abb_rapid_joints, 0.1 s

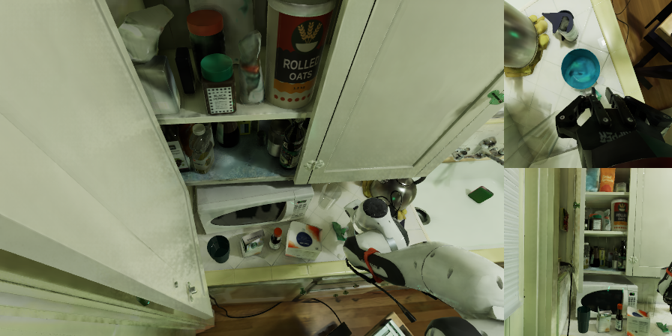R joints -23 4 -13 -144 -26 152 -54, 378 -312 102, -5 -26 -97, -64 75 -16, 31. Camera 312 252 1088, 49 -29 -82, -51 -86 1
MoveAbsJ [-23.4,3.7,-13.0,-143.8,-26.3,152.2,-53.5], vmax, fine, tool0;
g_MoveTo 30.5;

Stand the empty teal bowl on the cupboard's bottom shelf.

MoveAbsJ [-23.9,1.4,-15.7,-147.6,-44.7,157.1,-50.9], vmax, fine, tool0;
g_MoveTo 29.2;
